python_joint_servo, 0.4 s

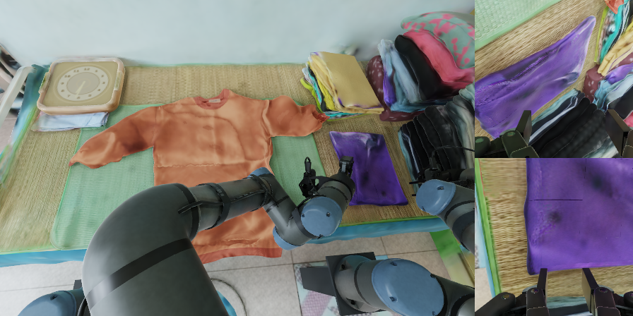R joints -115 -70 -146 -41 95 -112, 255 -628 113, 24 -1 -97, 97 -5 24, 35. L joints -152 -132 -93 13 99 -131, 311 -391 156, 53 -66 -54, 72 1 70, 72. Camera 72 12 781, 45 -7 -89, -9 -100 4
right.servo_j([-1.999, -1.224, -2.547, -0.719, 1.659, -1.954])
right.gripper.move(0.035)
left.servo_j([-2.654, -2.313, -1.630, 0.225, 1.729, -2.285])
left.gripper.move(0.072)

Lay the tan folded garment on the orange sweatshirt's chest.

right.servo_j([-1.929, -1.361, -2.413, -0.673, 1.648, -1.903])
left.servo_j([-2.582, -2.373, -1.537, 0.222, 1.733, -2.222])
left.gripper.move(0.074)
